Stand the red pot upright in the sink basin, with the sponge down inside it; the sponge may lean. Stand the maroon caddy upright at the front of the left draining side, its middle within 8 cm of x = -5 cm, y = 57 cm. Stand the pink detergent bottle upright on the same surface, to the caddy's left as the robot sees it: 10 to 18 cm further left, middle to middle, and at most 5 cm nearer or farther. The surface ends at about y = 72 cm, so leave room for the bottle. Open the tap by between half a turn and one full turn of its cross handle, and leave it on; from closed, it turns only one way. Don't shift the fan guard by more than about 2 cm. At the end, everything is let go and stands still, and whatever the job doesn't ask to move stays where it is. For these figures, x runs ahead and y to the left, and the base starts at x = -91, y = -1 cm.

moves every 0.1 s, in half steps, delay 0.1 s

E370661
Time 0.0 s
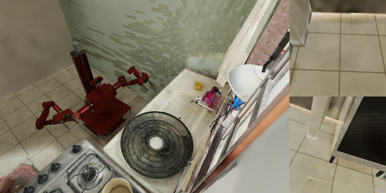C545 R333797448573537443453468418094e239813459 L518795578564560451441498420094e500805629 E494504

E370661
E413618
E474548
E498509
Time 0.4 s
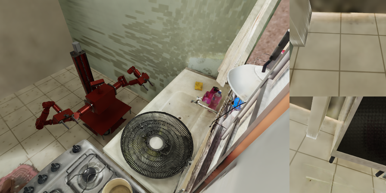C545 R333797448573537443453468418094e239813459 L518795578564560451441498420094e500805629 E474527

hold
hold
R500486500e500486500 L500486500e500486500
R500472500e500472500 L500472500e500472500
R500468500e498466499 L500466500e503466499
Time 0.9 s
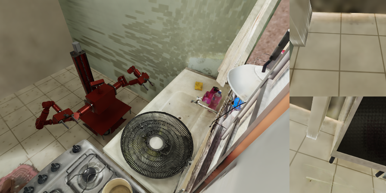C545 R333794448574537443453468418094e239810459 L518792579564560452441497419094e500802629 E474529

R500468500e496462498 L500466500e505464498
R500468500e495460497 L500466500e508462497
R500476500e495470497 L500476500e509472496
R500476500e494470499 L500476500e508472497
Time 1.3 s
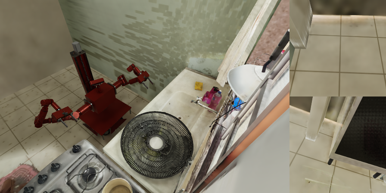C545 R333789448573537443453467418094e240805459 L518786578564560451441498420094e499797630 E474529

R500470500e494466499 L500472500e508468497
R500462500e496458498 L500464500e505460498
R500466500e495460497 L500466500e508462497
R500464500e495458497 L500462500e508458497
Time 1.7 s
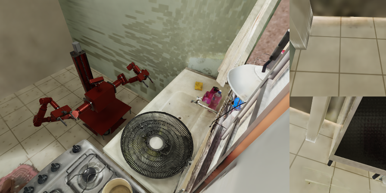C545 R333782448574537443453468418094e240799459 L518780579564560452441497419094e499791630 E474529

R501482498e493472496 L500478500e511474497
R500476500e492470498 L500476500e511472497
R499466502e496462500 L500470500e505464498
R500466500e496460498 L497464501e507462499
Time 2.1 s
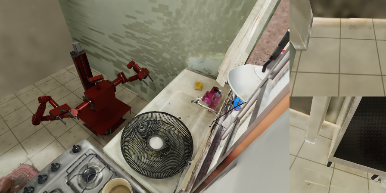C545 R333778448573537443453468418094e240793459 L518775579564560451441498419094e500785629 E474529

R500462500e495458497 L500462500e506458497
R500466500e495458497 L500466500e509462496
R500478500e495470497 L500478500e511472497
R500476500e494472499 L500478500e508472497
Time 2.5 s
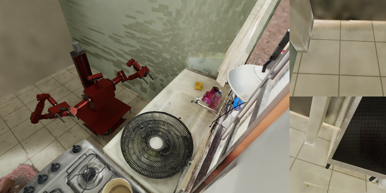C545 R333771448573537443453467418094e240787459 L518768579564560451441498420094e499779630 E474529

R500470500e494466499 L500470500e508466497
R500466500e495458497 L500464500e509460496
R500478500e495470497 L500478500e511472497
R500478500e495472497 L500478500e508472497
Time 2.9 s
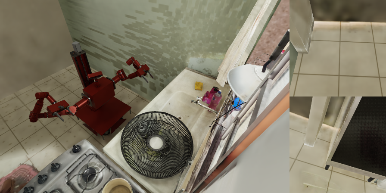C545 R333766448573537443453467418094e240782459 L518763579564560451441498419094e499773630 E474529

R500472500e494464499 L500470500e508466497
R500462500e496458500 L500462500e506458497
R500462500e496458498 L500464500e505460498
R502466501e496460498 L500466500e507462499
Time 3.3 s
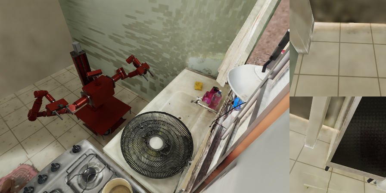C545 R333760448573537443453468418094e240776459 L518757579564560451441498419094e500768629 E474529

R500462500e496456498 L500462500e508458497
R501466498e495458497 L498464499e509460496
R500478500e494470499 L500476500e509472496
R500476500e494472499 L500478500e508474497
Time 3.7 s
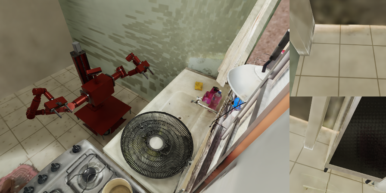C545 R333754448573537443453467418094e240769459 L518751579564560451441498420094e499761630 E474529

R500470500e496464498 L500472500e507468499
R500466500e495458497 L500466500e510460498
R500478500e494470499 L500476500e511472497
R500478500e495472497 L500476500e509472496
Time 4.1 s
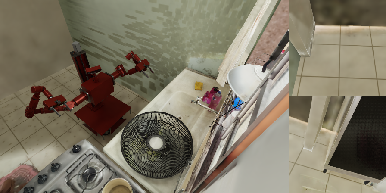C545 R333749448573537443453467418094e240765459 L518746578564560451441498420094e499757630 E474529

R500470500e495464497 L500472500e508468497
R500462500e496458498 L500464500e508460497
R500466500e495460497 L500464500e508460497
R500462500e494456499 L500462500e508458497
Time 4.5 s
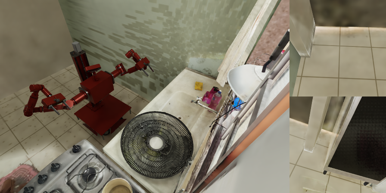C545 R333742448573537443453468418094e240759459 L518740579564560452441497419094e499751630 E474529

R500480500e492472498 L500480500e511474497
R500478500e493468496 L500478500e511472497
R500472500e493464496 L500470500e511466497
R500476500e494470499 L500476500e509472496
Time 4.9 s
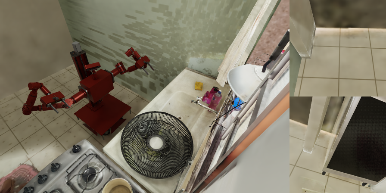C545 R332737448573537443453467418094e240754459 L518734578564560451440498420094e499746629 E474529

R500476500e494470499 L500478500e508474497
R500472500e496464498 L500472500e508468497
R500462500e496458498 L500464500e505460498
R500462500e496458498 L500464500e505460498
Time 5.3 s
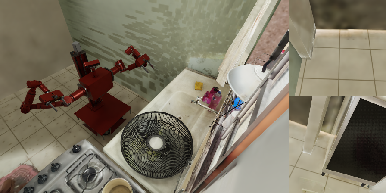C545 R332733448573537443453467418094e239749459 L518730578564560451441498420094e500741629 E474529

R502466501e496460498 L500464500e505462498
R500462500e496458500 L500462500e506458497
R500466500e494460499 L500464500e508460497
R500464500e495456497 L500464500e508458497
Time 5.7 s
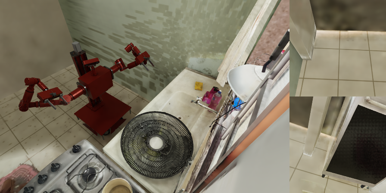C545 R333725448573537443453468418094e240741459 L518722579564560452441497419094e499733630 E474529

R500480500e493472496 L500480500e511474497
R500476500e493468496 L500476500e511472497
R500470500e493462496 L500470500e511464497
R500478500e494470499 L500478500e511472497
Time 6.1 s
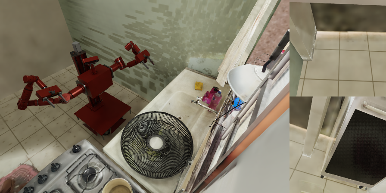C545 R333719448573537443453467418094e240736459 L518717578564560451441498420094e499728629 E474529

R500478500e494472499 L500478500e508474497
R500470500e495466497 L500472500e508468497
R500462500e496458498 L500464500e505460498
R502466501e495460497 L500464500e508460497
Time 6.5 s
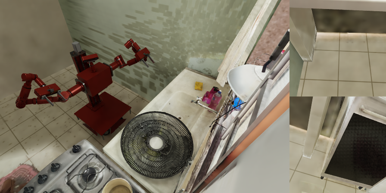C545 R333714448573537443453468418094e240731459 L518712579564560451441498419094e499722630 E474529

R500464500e495456497 L500462500e508458497
R500480500e492472498 L500480500e511474497
R500476500e492470498 L500478500e511472497
R500472500e495464497 L500470500e511466497
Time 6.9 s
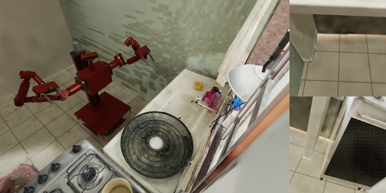C545 R333710448573537443453468418094e240725459 L518707578564560452441498419094e499717630 E474529

R500462500e495456497 L500462500e508458497
R500462500e495458497 L500464500e508460497
R500466500e495460497 L500466500e509462496
R500476500e494470499 L500478500e509472496
